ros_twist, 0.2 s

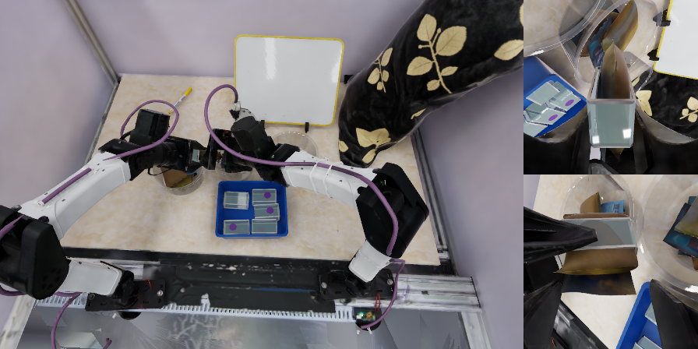R 313 57 168, 55 64 -54, 28 -75 -60, 84. L 335 100 162, 50 -37 -78, 78 -20 60, 34. Camera -123 -47 864, 49 -2 -87, -5 -100 0

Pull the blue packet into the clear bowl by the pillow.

right_twist: {linear: {x: 0.002, y: 0.002, z: 0.001}, angular: {x: 0.00, y: 0.00, z: 0.00}}
right_gripper: {position: 0.084}
left_twist: {linear: {x: 0.000, y: 0.000, z: 0.000}, angular: {x: 0.00, y: 0.00, z: 0.00}}
left_gripper: {position: 0.023}
